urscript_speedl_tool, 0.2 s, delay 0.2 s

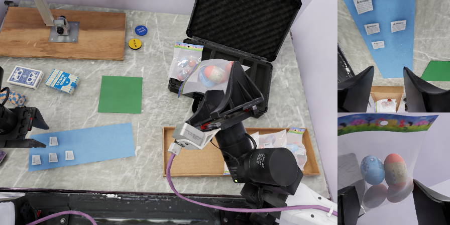R 139 372 247, -41 -32 85, 26 -94 -22, 69. L -281 604 188, 7 100 -1, -2 1 100, 46. Camera 707, 8 91 41, 100 -9 0

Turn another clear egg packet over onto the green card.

speedl(in_tool([0.037, -0.132, 0.062, 0.63, -0.23, 0.37]), a=5) # right
rq_move(73) # right
speedl(in_tool([0.000, 0.000, 0.000, 0.00, 0.00, 0.00]), a=5) # left
rq_move(118) # left
